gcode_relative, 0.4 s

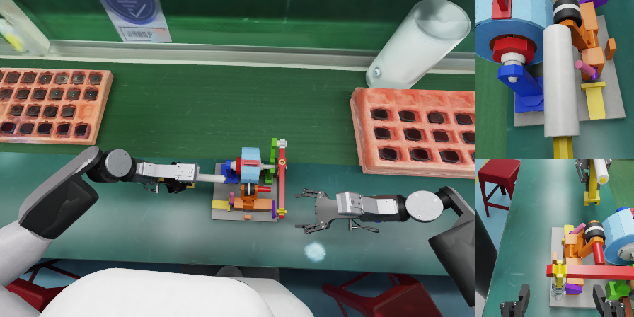R 233 -189 191, 1 83 -55, 100 0 1, 69. L 325 126 102, 12 -47 -87, -99 3 -15, 20. Camera 142 -32 841, 33 1 -94, 4 -100 0

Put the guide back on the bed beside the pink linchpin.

T1 G91 G1 X0.0 Y0.0 Z0.0 A0.0 B0.0 C0.0 S70.4
T2 G91 G1 X-49.7 Y-13.1 Z9.5 A-1.7 B7.9 C1.6 S4.0
